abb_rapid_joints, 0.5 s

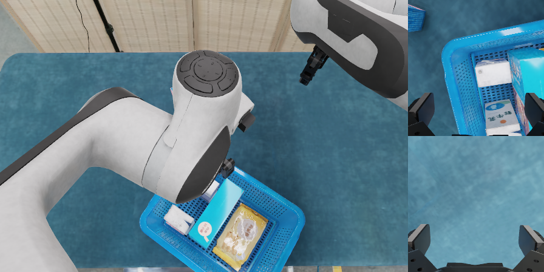R joints -7 10 4 -107 -1 117 -102, 603 -287 276, 0 0 -100, 81 -59 0, 85. L joints 11 -13 -46 -136 -10 128 -27, 397 -25 244, 5 1 -100, -72 -69 -4, 85. Camera 199 -22 824, 39 -1 -92, -1 -100 0
T_ROB_R: MoveAbsJ [-7.4,10.3,4.0,-107.2,-0.6,117.2,-102.2], vmax, fine, tool0;
T_ROB_R: g_MoveTo 84.7;
T_ROB_L: MoveAbsJ [10.9,-13.3,-45.6,-136.3,-9.7,128.2,-26.6], vmax, fine, tool0;
T_ROB_L: g_MoveTo 84.9;

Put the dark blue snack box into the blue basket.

T_ROB_L: MoveAbsJ [15.0,2.3,-42.9,-121.7,1.7,123.2,-14.8], vmax, fine, tool0;
T_ROB_L: g_MoveTo 85.0;
